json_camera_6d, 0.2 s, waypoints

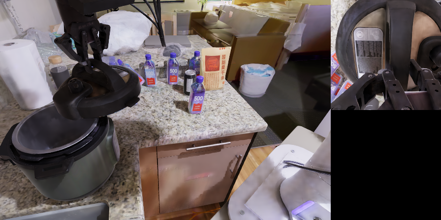R -187 -116 467, -1 75 67, -55 55 -63, 31. Camera 522, 0 -79 -62
{"arm": {"position": [-0.187, -0.116, 0.467], "rotation": [0.835, 0.373, -0.405, -0.550, 0.553, -0.626], "gripper": 0.031}}

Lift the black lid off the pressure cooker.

{"arm": {"position": [-0.169, -0.137, 0.476], "rotation": [0.836, 0.417, -0.357, -0.542, 0.516, -0.663], "gripper": 0.000}}
